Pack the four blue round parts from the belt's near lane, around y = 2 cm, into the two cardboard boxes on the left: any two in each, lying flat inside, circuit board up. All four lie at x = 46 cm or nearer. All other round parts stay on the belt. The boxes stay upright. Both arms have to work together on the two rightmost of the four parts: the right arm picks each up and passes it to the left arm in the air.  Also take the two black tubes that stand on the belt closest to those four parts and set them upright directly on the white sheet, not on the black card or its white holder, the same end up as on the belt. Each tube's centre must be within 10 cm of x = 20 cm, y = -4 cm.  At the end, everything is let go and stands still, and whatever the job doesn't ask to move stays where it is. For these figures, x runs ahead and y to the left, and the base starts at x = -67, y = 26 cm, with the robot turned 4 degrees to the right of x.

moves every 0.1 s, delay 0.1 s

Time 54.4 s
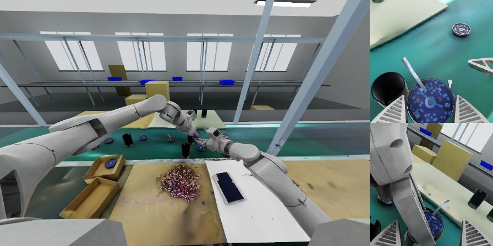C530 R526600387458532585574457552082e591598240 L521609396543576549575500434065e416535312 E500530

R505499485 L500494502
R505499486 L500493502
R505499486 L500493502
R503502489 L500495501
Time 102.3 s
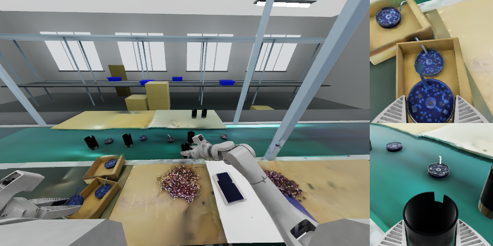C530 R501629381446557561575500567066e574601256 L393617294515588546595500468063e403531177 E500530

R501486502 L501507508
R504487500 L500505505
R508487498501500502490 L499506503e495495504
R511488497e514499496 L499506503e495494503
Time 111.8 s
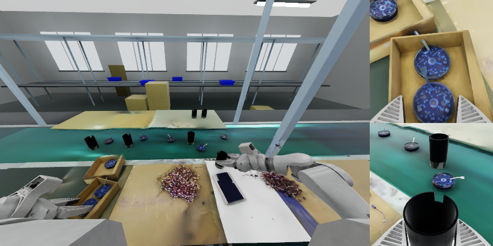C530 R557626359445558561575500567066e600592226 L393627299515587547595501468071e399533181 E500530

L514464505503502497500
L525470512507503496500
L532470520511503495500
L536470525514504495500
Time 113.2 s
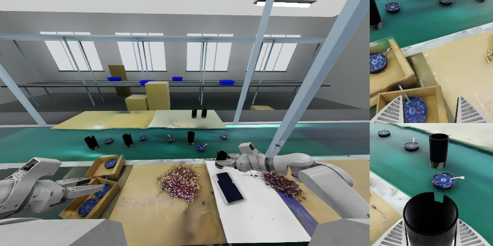C530 R557626359445558561575500567066e600592226 L407608310525575561594497465071e404539178 E500530

L513507528505496490500e499532513
L517508533506496488500e499537516
L522508538506496486500e500540521
L527507544506496486500e500543527
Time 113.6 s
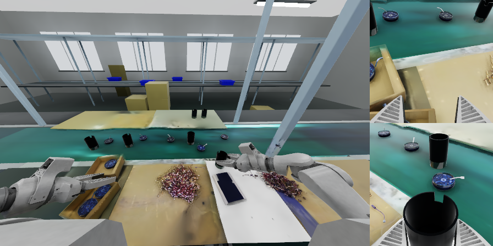C530 R557626359445558561575500567066e600592226 L414612321533567567594484469071e403551184 E500530

L534506548506497485500e500545533
L542505552505499484500e501546539
L548503555504500484500e501545546
L556500557504502484500e502543552
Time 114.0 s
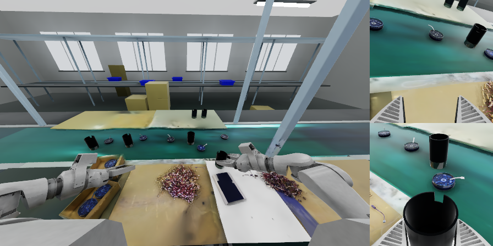C530 R557626359445558561575500567066e600592226 L430617339544554572589466471071e403568197 E500530

L564497557503504485500e504539557
L571493557502506487500e505535563
L578489554502508489500e507529568
L583485550502510491500e508523571
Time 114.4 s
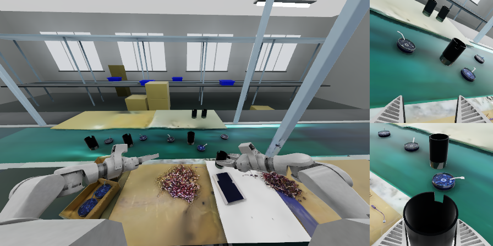C530 R557626359445558561575500567066e600592226 L458618360559542569578449464071e405583220 E500530

L586483545501511494500e510516574
L586482538500512497500e511508576
L585483531500513499500e512500576
L581485524500514503500e513493574
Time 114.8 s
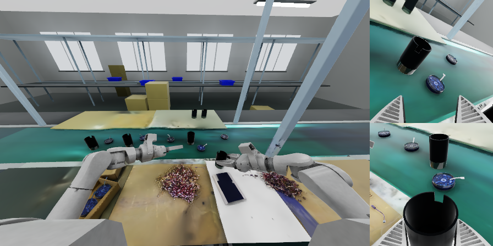C530 R557626359445558561575500567066e600592226 L495616375573538557567443453071e409589249 E500530

L576488518501514506500e514486573
L568490514502513509500e514479568
L557496511502512511500e514474564
L545500510503511514500e514469559
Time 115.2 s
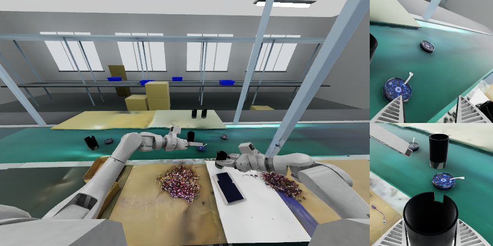C530 R557626359445558561575500567066e600592226 L526615379579546541562448441071e415584276 E500530

L533504510503509516500e514466554
L523506511504508516500e514464548
L512509513504507517500e513463542
L501510515505505518500e512462537
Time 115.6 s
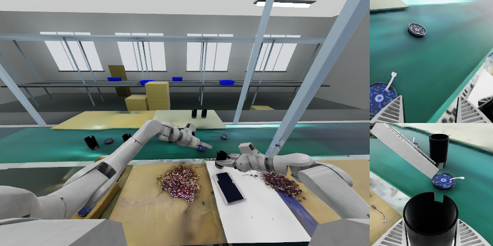C530 R557626359445558561575500567066e600592226 L539621381571562533563464431071e421571296 E500530

L494508518505504517500e511463532
L487507520505503516500e510465527
L482505521506502515500e508468522
L481503520505501514500e507471517
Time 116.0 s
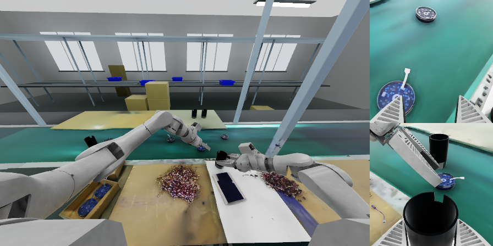C530 R557626359445558561575500567066e600592226 L537627386557575533565483426071e425558308 E500530

L480501519504500512500e506475514
L483499515504500509500e505480510
L487499511503500507500e503485507
L491499508502500504500e502490504
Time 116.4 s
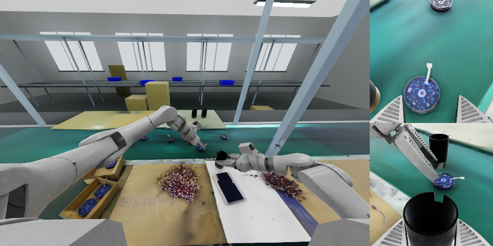C530 R557626359445558561575500567066e600592226 L530629392545581537567497426071e428550313 E500530

L497498504e501495502
L499499501
hold
hold
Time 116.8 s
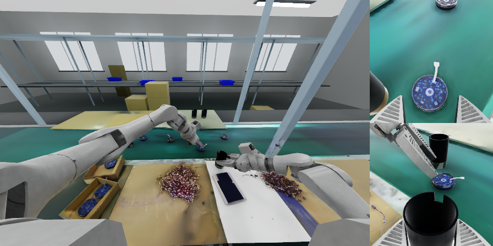C530 R557626359445558561575500567066e600592226 L528629394543582538567500426071e428548314 E500530

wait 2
L505508505500500500517
L508516508500500500517
L509516509500500500509
L506508506
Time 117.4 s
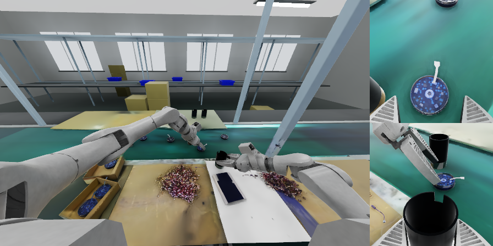C530 R557626359445558561575500567066e600592226 L530632395543582538567499426085e430548314 E500530

L505506505e506492505
L504508505e506491505
L502504509
L503504506
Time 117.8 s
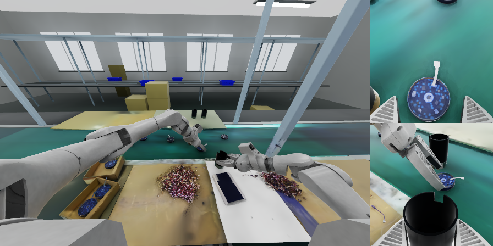C530 R557626359445558561575500567066e600592226 L532637397543582538567499425086e433546316 E500530

L504505504
L503504503
L503504503
L502504503
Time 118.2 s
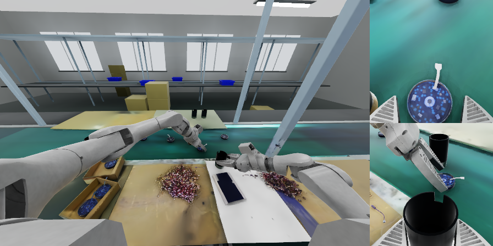C530 R557626359445558561575500567066e600592226 L533639398543582538567499426086e435546316 E500530

L502504503
L502502503
L501501501
hold
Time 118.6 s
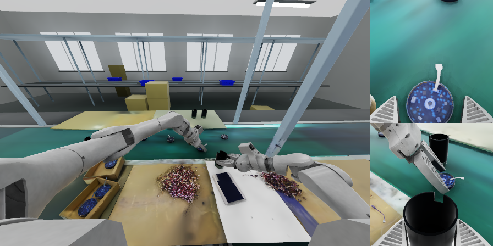C530 R557626359445558561575500567066e600592226 L534640399543582538567499426086e436546317 E500530

hold
hold
L500500501501500501460
L500500501501500501460
L500500500500500500460
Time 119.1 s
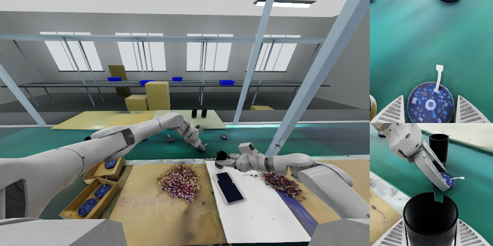C530 R557626359445558561575500567066e600592226 L534640399543582538567500426065e436546317 E500530

L500501499500500500460
L500501499500500500460
L499501500500500500460
hold
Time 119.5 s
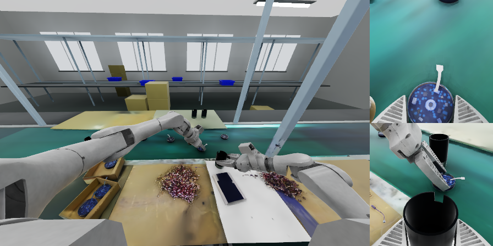C530 R557626359445558561575500567066e600592226 L534640399543582538567500425062e436546317 E500530

hold
L500490500
L500480500
L493465496500499500490
L484455493501497499490
L470460487502495499490
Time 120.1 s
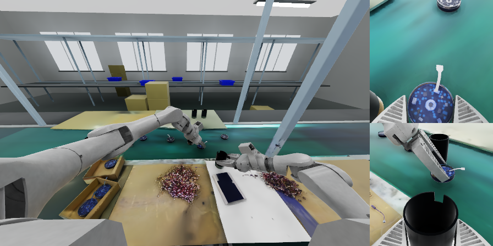C530 R557626359445558561575500567066e600592226 L532630398543581540568500427062e432544316 E500530

L459471480502493499490e453502481
L454478476502493498490e449499476
L452473482503492498490
L452473481503491498490
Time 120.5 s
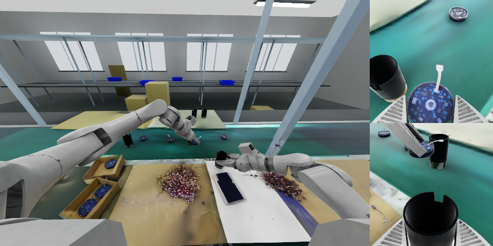C530 R557626359445558561575500567066e600592226 L517615391541578547575501433062e415544309 E500530

L454475478503492498490
L455476478502492498490e457481466
L454475479502492498490e459473464
L452469484504491498490
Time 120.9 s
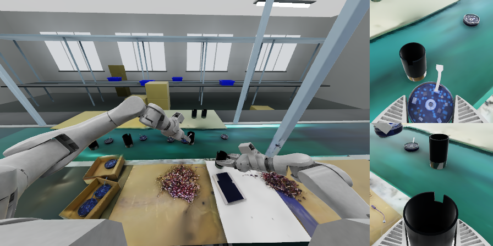C530 R557626359445558561575500567066e600592226 L500605383538575554581500442062e399541296 E500530

L452470483504491498490
L471487486501495499490
L488500494
L500501498
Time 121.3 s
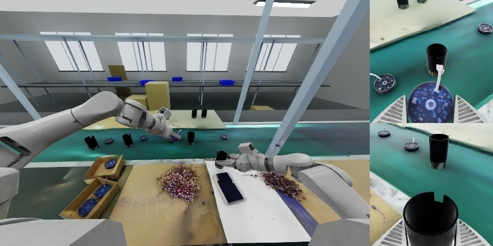C530 R557626359445558561575500567066e600592226 L486595378535572560586501449062e388533283 E500530

L502499499
L502499499
L502499499
hold
hold
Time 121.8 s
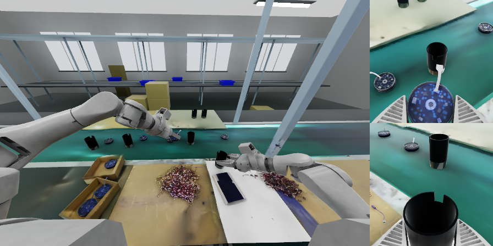C530 R557626359445558561575500567066e600592226 L486596377535572560586500450062e387533283 E500530

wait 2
Le500501500
L499500500e500503499
L498503498499499499490e499507497
L497505496498498498490e499510494
L494506496498498497490e498513492
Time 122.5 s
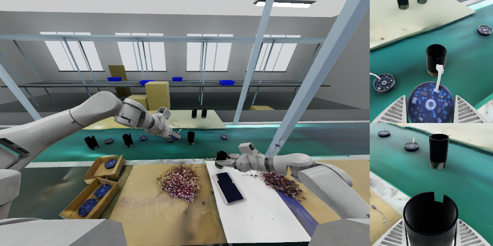C530 R557626359445558561575500567066e600592226 L486595377535572560587499450062e387533282 E500530

L492508495498498497490e498516489
L489511494497497497490e498519487
L485512493497496497490e498520485
L481514491496495497490e497521482
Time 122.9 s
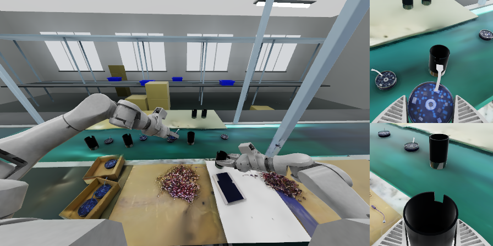C530 R557626359445558561575500567066e600592226 L482594377537570561589493454062e386540277 E500530

L477517489495494497490e497521478
L472518488495493497490e497521475
L467520486495493497490e496520470
L461523483494492497490e496519466
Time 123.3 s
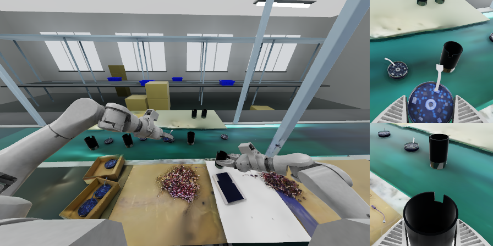C530 R557626359445558561575500567066e600592226 L472596375535570562592487463062e385547268 E500530

L456525480493491498490e496517463
L451526478493490499490e497514461
L446526475493490499490e497510458
L442527471493489500490e497507455
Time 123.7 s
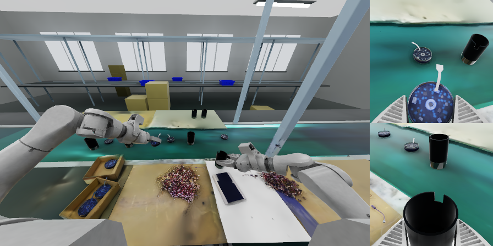C530 R557626359445558561575500567066e600592226 L456600370530572562595483474062e383553256 E500530

L440527466493489501490e498503455
L438526463493489503490e499499456
L438524460492490504490e499495458
L439520459492490504490e500491460
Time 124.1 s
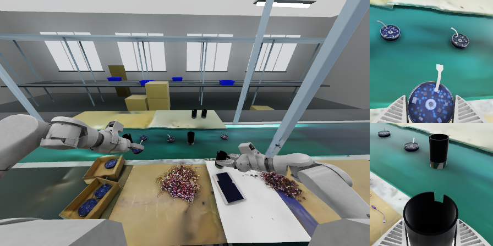C530 R556626359445558561575500567066e600592226 L428607359517577562598484493062e382553236 E500530

L439516459493490505490e501488461
L443514458493491505490e501486464
L447511459493492505490e502485467
L452508461494493505490e502484471
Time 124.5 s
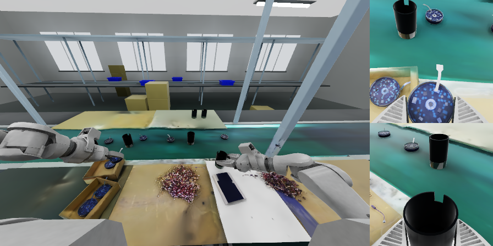C530 R556626359445558561575500567066e600592226 L404609345504582558599490507062e382548222 E500530

L458505465495494505490e502485475
L464504469495495505490e502486480
L470502475496496505490e502487485
L478501480497497504490e501490489
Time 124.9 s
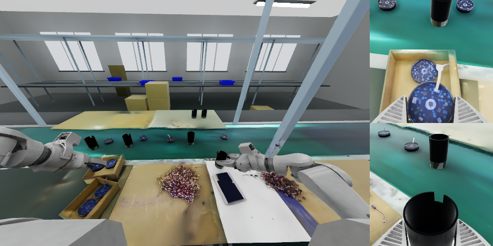C530 R556626359445558561575500567066e600592226 L388609333494584553599497516062e383543213 E500530

L487501487497498502490e501494494
L493502493e500497498
L496501497
L497500498
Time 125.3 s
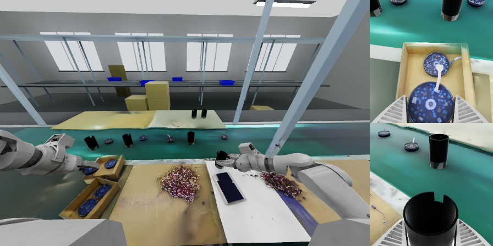C530 R556626359445558561575500567066e600592226 L385609330492586551598499518062e383541210 E500530

L497500499
L497500499
L497500499
L497500499
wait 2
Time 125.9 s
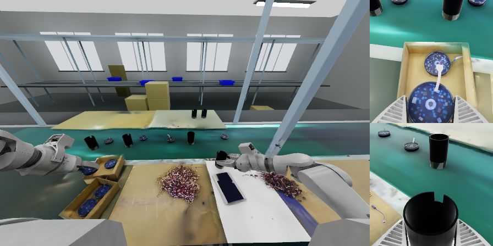C530 R556626359445558561575500567066e600592226 L384609329491586551598499518062e383540210 E500530

hold
hold
hold
R500500500501500500522 L499504504
R500500500501500500522 L498508509
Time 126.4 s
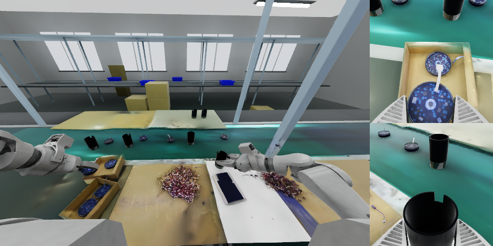C530 R556626359445557561575500567066e600592226 L384610329491586550598500518062e383540211 E500530

R500500500500500500521 L499509512
L499504510e497487502
L499504511e496481501
L499511508
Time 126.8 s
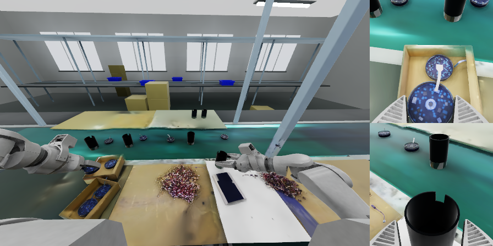C530 R556626359445557561575500567087e600592226 L383612333491586551598500518062e382539213 E500530

L499512510500501500490
L499506509
R500493500 L499503509e497483504
R500487500 L499506509e496479505
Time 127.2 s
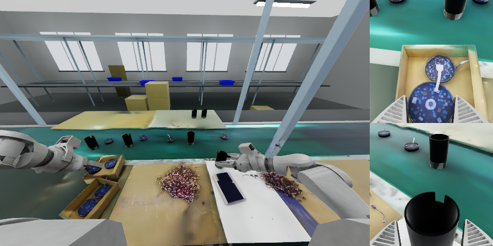C530 R556626359446557561575500567087e600592226 L382616336491586551599500517062e381537215 E500530

R500483500 L499512505
R499483500 L499511506
R499488500 L499506506
R499488500 L500504505
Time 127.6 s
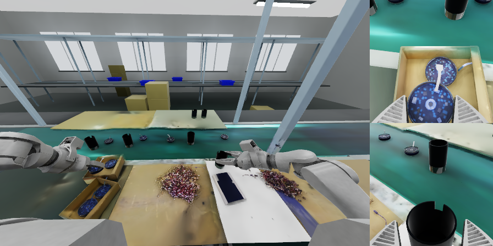C530 R557621359446558561575500566087e601591228 L381619338491586550599500517062e380532217 E500530

R499485500 L500504504e499493502
R499483500 L500505504e499492502
R499483500 L499508501
R499483500 L500508501
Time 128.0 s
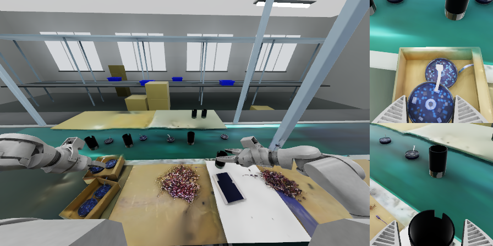C530 R557616359446558561575500566087e603591230 L381621339491586551599500517062e380530218 E500530

R499483500 L500507502
R499483500 L500506502
R499483500 L500507501
R500483500 L500508501
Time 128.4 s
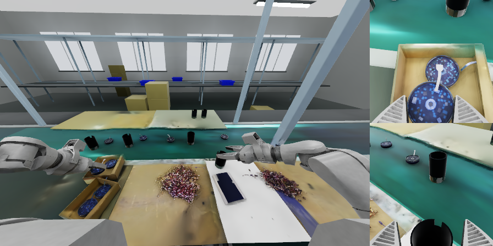C530 R557610359446558561575500566087e604591233 L381624340491586551599500517062e380531218 E500530

R500483500 L500508500
R499484500 L500507500
R499486500 L501507500
R499487500 L501506500
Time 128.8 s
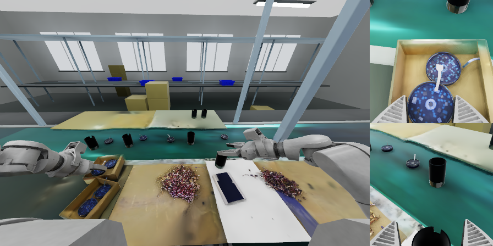C530 R557604359446558561575500566087e605590236 L380627339491586551599500517062e380531218 E500530

R499489500 L501505500
R499489500e509494503 L501505500
R499490500e510493502 L502505501
R502492500 L502505501
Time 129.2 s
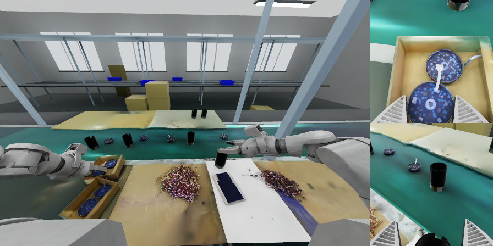C530 R556600359445557561574500567087e607589239 L380629339491586551599500517062e380532218 E500530

R501493500 L501504501
R500492500 L501503501
R499493500 L501503501
R499493499 L500503501
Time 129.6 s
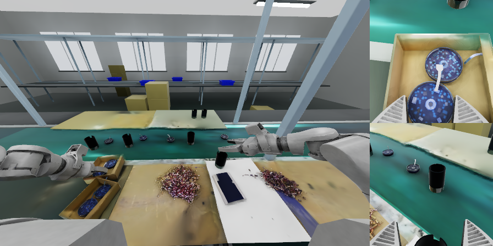C530 R557598359446558561575500566087e609587240 L381630339491586551599500517062e380532218 E500530

R499493499e508493499 L500503501
R499493499e510492499 L500503501
R502496500 L501503501
R500496500 L501503501
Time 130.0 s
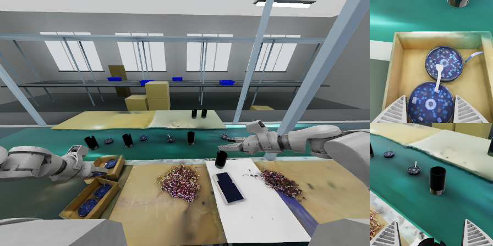C530 R556595359446557561575500567087e611585241 L381632339491586551599500517062e380532218 E500530

R500495500 L501503501
R500494500e508493500 L501503501
R500493500e509492499 L500503501
R502495500 L500503501
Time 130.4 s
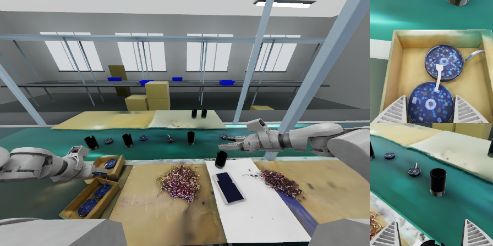C530 R556593359445557561575500567087e613584242 L381633339491586551599500517062e380533219 E500530

R501496500 L500503501
R500498500 L501502501
Re504496497
Re504496497
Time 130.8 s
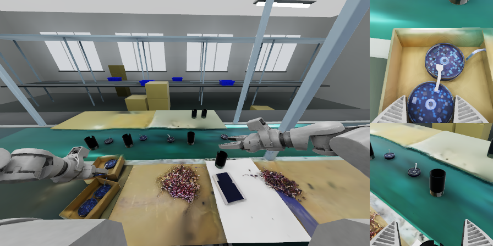C530 R556592359446557561575500567087e614583242 L381633339491586551599500517062e380533219 E500530

hold
hold
hold
hold
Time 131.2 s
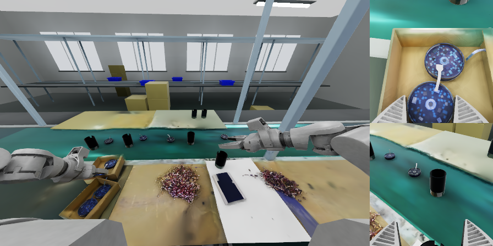C530 R556592359445557561575500567087e615582242 L381634339491586551599500517062e380533219 E500530

hold
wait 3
R501501504500501501500e497503501
R503506516500503502500e491508506
R505514532501506504500e482515513
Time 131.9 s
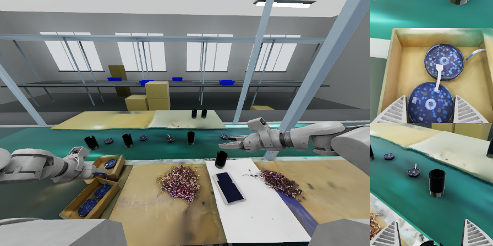C530 R557592359445557561575500566087e615582242 L381634339491586551598500517062e380533219 E500530

R503519546501508505500e474521520
R496526554500508506500e466523528
R484529559500507505500e461522535
R470531559500505503500e456518538
